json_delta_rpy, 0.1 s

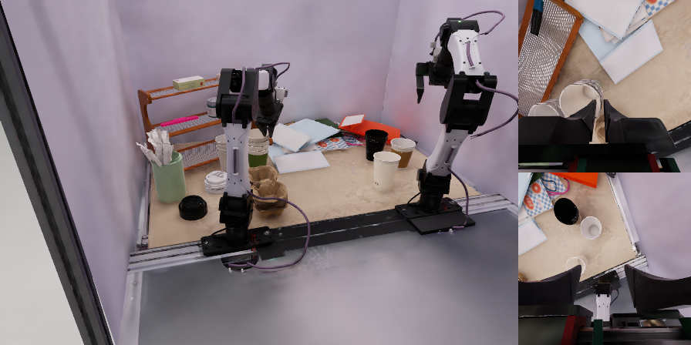R 193 -396 307, 50 -24 -83, -43 -90 0, 86. L 383 113 170, 50 -29 -82, -59 -80 -7, 14. Camera -779 419 675, 85 -20 -49, -23 -97 -1

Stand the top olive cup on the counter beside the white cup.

{"left": {"grip": 0.01}}
